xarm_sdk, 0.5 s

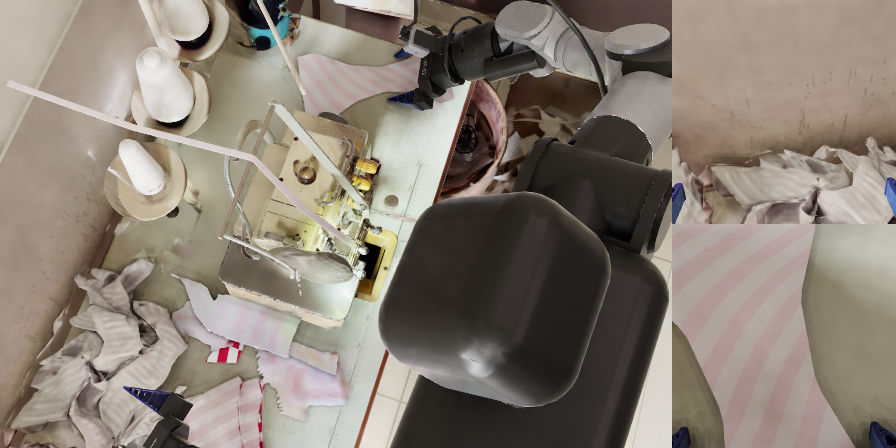R 300 -534 11, 74 19 -65, 24 -97 0, 92. L 439 220 234, 96 -15 -24, -15 -99 1, 103. Camera 140 131 1275, 11 -27 -96, -92 -39 0
right.set_servo_cartesian([300.3, -533.6, 10.9, -179.7, -49.8, 13.7])
right.set_gripper_position(758)
left.set_servo_cartesian([438.7, 220.3, 233.7, 178.2, -75.9, -6.9])
left.set_gripper_position(850)

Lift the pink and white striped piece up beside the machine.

right.set_servo_cartesian([264.4, -528.3, 9.4, -180.2, -50.0, 10.6])
right.set_gripper_position(755)
